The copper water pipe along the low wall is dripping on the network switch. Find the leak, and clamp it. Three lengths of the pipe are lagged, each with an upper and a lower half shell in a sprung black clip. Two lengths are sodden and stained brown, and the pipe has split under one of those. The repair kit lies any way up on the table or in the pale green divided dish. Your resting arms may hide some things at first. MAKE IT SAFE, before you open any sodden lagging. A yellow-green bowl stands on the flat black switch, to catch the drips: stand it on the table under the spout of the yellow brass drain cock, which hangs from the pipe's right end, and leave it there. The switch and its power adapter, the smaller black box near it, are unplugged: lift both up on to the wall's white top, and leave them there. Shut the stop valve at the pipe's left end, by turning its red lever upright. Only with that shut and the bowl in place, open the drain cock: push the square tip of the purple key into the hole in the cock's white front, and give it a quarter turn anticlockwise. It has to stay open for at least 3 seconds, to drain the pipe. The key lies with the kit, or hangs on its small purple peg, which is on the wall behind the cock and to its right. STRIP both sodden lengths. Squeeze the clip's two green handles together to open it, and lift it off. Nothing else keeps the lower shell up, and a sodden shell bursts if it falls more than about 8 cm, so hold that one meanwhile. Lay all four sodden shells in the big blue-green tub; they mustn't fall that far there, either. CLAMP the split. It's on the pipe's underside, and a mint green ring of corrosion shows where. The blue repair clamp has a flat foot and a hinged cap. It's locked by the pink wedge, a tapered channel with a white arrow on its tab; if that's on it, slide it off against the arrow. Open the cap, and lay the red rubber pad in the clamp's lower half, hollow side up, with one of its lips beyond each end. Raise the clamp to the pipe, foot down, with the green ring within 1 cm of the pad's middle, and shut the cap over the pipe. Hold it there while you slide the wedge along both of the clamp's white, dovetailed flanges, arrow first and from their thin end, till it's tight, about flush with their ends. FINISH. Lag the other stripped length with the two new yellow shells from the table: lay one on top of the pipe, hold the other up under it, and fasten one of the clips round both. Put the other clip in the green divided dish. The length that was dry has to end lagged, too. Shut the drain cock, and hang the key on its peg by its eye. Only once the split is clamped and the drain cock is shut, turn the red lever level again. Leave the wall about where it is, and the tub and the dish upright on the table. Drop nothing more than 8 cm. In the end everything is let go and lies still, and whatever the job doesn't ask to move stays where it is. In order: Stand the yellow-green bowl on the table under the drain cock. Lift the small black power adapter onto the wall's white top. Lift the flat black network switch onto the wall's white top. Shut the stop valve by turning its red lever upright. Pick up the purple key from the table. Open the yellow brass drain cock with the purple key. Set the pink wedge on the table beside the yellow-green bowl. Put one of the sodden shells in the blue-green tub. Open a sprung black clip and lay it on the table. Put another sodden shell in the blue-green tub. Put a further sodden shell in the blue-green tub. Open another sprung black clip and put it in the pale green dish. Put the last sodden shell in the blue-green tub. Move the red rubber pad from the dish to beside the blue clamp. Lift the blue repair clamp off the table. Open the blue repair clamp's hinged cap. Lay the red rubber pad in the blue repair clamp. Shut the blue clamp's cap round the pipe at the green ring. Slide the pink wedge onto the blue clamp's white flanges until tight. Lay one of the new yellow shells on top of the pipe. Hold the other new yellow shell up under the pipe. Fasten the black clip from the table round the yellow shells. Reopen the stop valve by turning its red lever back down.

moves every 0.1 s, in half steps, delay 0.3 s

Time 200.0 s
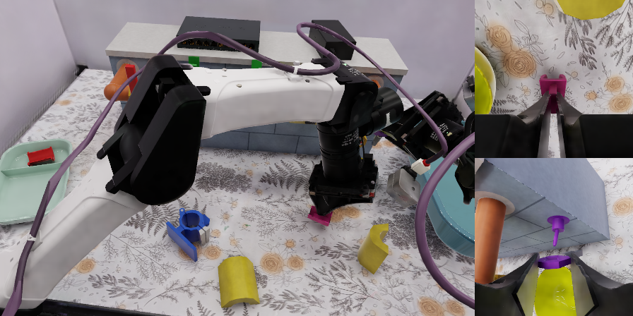C544 R578595377478525594574567499038 L547617339530594484458498409008

hold
hold
hold
R502496496496498500490
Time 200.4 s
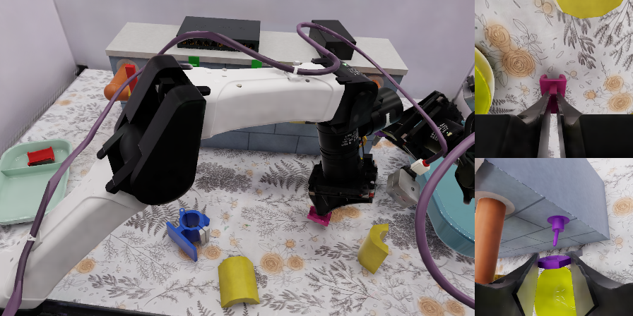C544 R578595377478525594574567499038 L546617339530594484458498409008

R501494494490494503490
R501492494486494504490
R500486496486492504490
R502476504488492503490
R503472506490490503490
R503478506488490503490
R502486504486490504490
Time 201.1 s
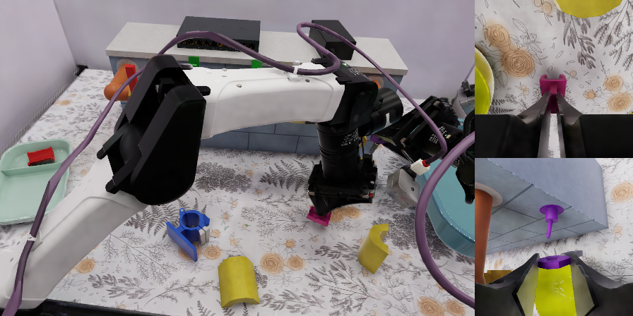C544 R577598376475533591572569495038 L546617339529594484458498409008

R500488502486490502490
R500490502486490502490
R500492502484488502490 L500506500
R502492502484488504490 L500514500
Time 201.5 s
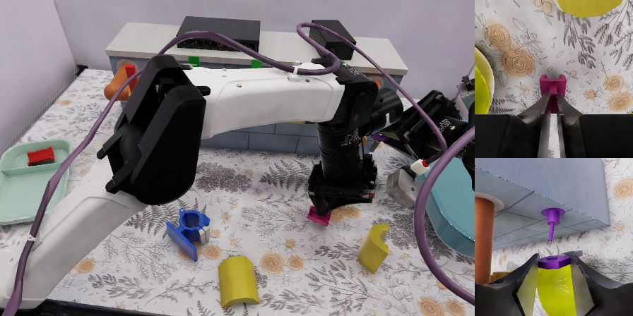C544 R577597376472537589570571493038 L546617339529594484458498409008

R502492502484488504490 L500520500
R502492500484488504490 L500526500
R500492498484488504490 L500528500
R500492498484488504490 L502526502
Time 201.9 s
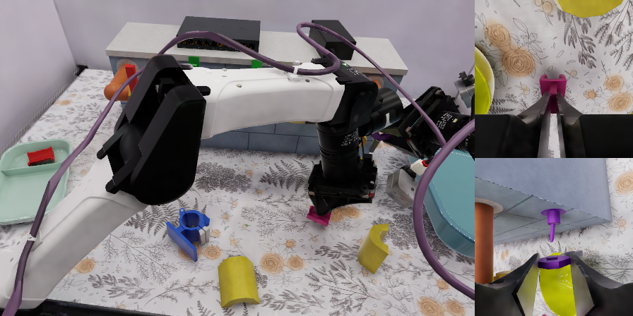C544 R577597377468542585569571490038 L546617339529594484458498409008

R498492498484488504490 L504526502
R496492496484486504490 L504526502
R498490502486488502490 L504520502
R503486506488488499490 L502514502
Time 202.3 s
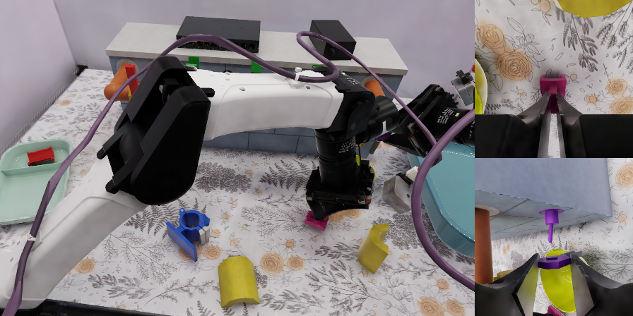C544 R577597377465547581568572487038 L546621339528595484458497409008

R503488510492492499490 L502508502
R501490512496492498490 L502508500
R499492506498494500490 L500508500
R498490504498494500490 L500508498
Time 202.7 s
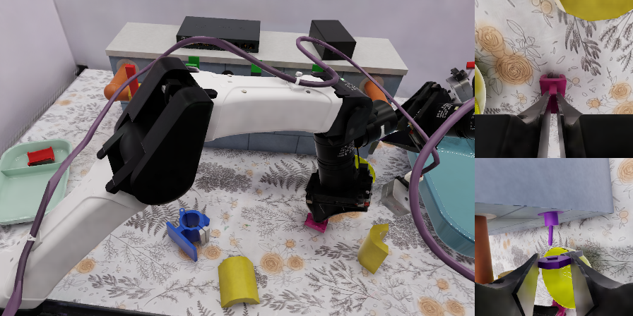C544 R577597378461552576568572485038 L546622339529594484458498409008

R498484502 L498506498
R500480504
R500480504502494500490
R500480504502494500490
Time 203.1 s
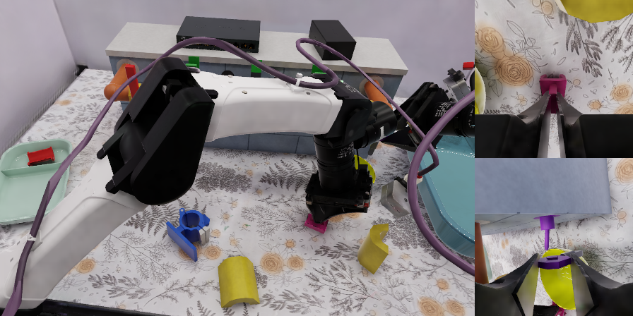C544 R577598379461554575568572484038 L546623339529594484458498409008

R498482504
R500492500
hold
R502502498
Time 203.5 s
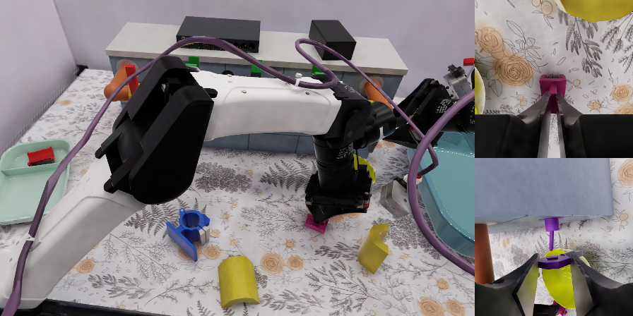C544 R577597379460553575568572485038 L546623339530594484458498409007

hold
hold
hold
hold
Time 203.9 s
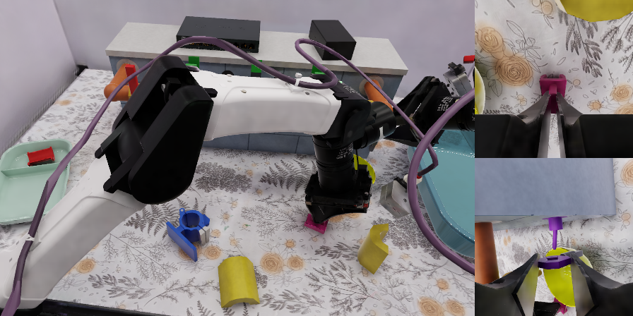C544 R577596379459554574568572486038 L546623339530594484458498409007

hold
L500502500500500500520
L500502500500500500520
L500500500500500500518
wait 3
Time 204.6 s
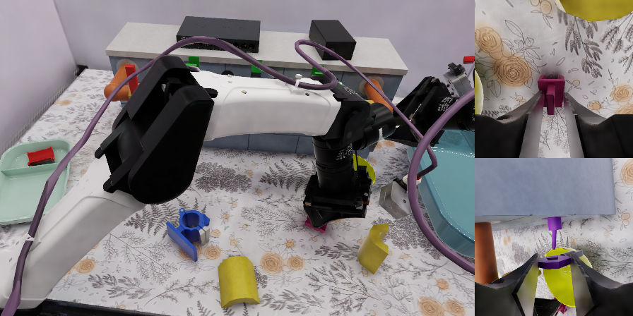C544 R577596379459554574568572486038 L546624339529594484458498409026

hold
L498464502502500498500
L496430504502500496500
L472420487500502500500
L452416469498502502500
L428410456500502500500
L420402451499500494500
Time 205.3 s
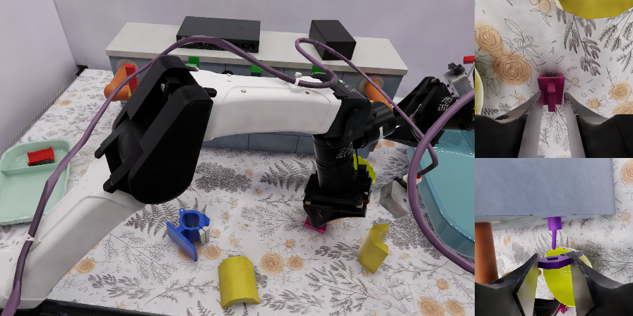C544 R577596379459554574568572486038 L546623339529594484458498409026

L412384472498494482500
L414372492499488470500
L413364514493482457500
L409362531488476449500
